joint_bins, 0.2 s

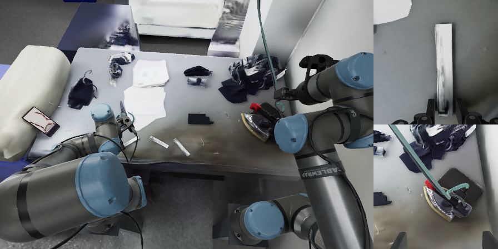R joints -74 -55 -112 -79 83 16, 369 -377 397, 44 -2 -90, -4 -100 1, 88. L joints -67 -80 -150 -40 91 73, 308 298 17, 0 0 -100, -77 -64 0, 28. Camera -90 -33 982, 49 1 -87, 7 -100 2

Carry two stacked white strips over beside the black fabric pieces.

128 128 128 128 128 128 255 128 127 128 130 128 128 83
